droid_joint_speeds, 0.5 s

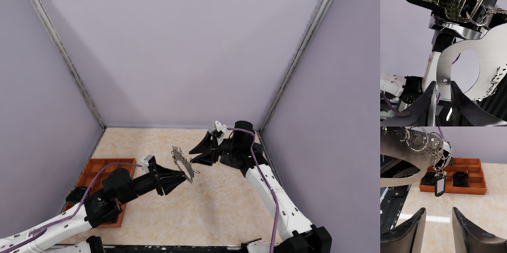R joints 15 78 75 -5 -81 -7, 266 -68 367, -10 100 -1, 99 9 -3, 35. L joints -54 60 51 9 8 -112, 182 -28 379, 48 -88 -1, 35 18 92, 17. Camera -68 -52 857, 70 -1 -71, 1 -100 2

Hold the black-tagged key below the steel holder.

[0.00, 0.00, -0.03, 0.09, -0.01, 0.07, 0.63, 0.00, 0.01, 0.00, 0.02, 0.00, 0.00, 0.98]
